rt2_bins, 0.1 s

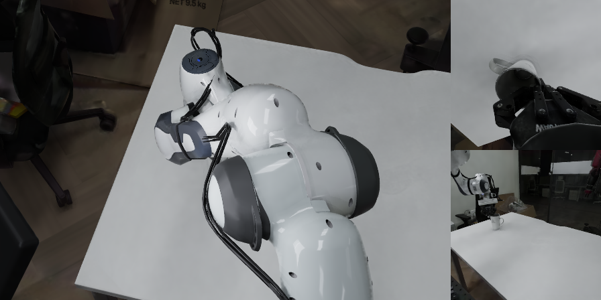R 622 278 103, 6 -4 -100, -82 57 -7, 6. Camera -155 126 1322, 54 9 -84, 16 -99 0

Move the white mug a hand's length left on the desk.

0 128 128 138 128 127 128 255
